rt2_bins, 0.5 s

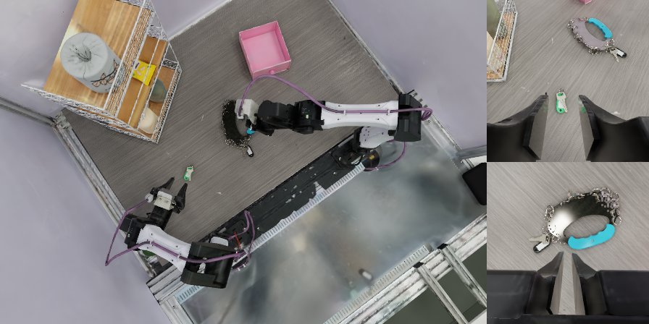R 269 -11 152, 50 49 -71, 70 -72 0, 14. L 254 302 154, 53 -82 -23, -84 -55 1, 38. Camera 90 154 1181, 9 -6 -99, -58 -81 0

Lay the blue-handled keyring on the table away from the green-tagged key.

0 128 128 129 127 127 127 214 128 128 129 128 128 128 139
